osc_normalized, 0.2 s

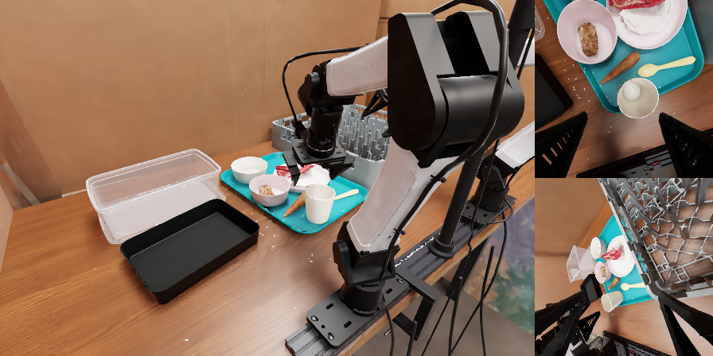R 284 -126 208, 56 44 -70, -31 -67 -67, 93. L 239 151 143, 25 -14 -96, -34 -94 4, 93. Camera -173 564 475, 72 -49 -50, -57 -82 -1

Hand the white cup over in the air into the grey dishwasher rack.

[0.028, 0.085, 0.006, 0.058, 0.220, -0.024, -0.99, 0.002, -0.076, -0.035, 0.094, 0.184, -0.083, -1.00]
